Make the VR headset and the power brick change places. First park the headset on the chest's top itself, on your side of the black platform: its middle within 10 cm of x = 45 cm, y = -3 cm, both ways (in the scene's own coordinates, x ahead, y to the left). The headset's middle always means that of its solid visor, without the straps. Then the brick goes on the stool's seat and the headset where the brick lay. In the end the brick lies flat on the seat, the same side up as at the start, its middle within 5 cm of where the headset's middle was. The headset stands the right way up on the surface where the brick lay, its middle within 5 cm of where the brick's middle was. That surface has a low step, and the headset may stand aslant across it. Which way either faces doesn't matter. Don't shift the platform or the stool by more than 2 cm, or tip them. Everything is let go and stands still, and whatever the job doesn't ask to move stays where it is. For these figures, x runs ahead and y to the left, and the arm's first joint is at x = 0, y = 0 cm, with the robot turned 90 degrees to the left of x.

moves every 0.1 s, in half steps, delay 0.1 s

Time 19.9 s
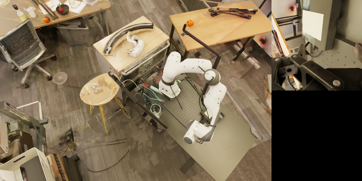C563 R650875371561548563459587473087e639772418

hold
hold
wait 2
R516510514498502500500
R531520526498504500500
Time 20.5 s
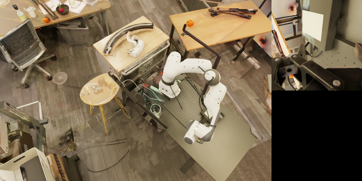C563 R650875371561548563459587473087e639772419

R545532541498506500500
R551538552500506500500
R549536554
R545532551
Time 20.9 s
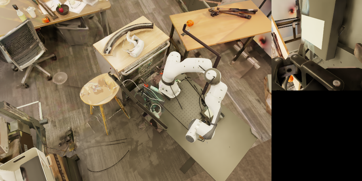C563 R658880376562548562459587473087e642772422

R538522544
R533514538
R528508533
R526502531
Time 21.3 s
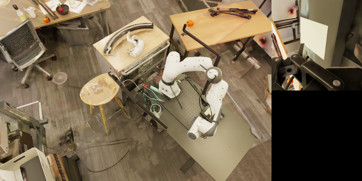C563 R663884382562548562459587473087e644773427

R522498528
R519496526
R517494522
R513496521
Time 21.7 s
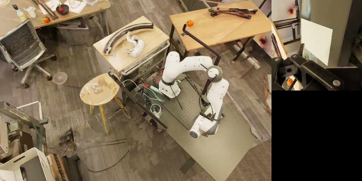C563 R666885384562548562459587473087e645773429

R510496519
R510496519
R508498517
R508498517
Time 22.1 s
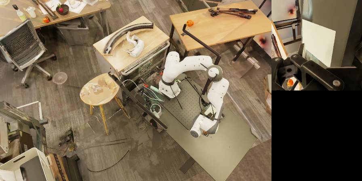C563 R668885385562548562459587473087e646773430

R506500517
R506500517
R504500516
R504500516
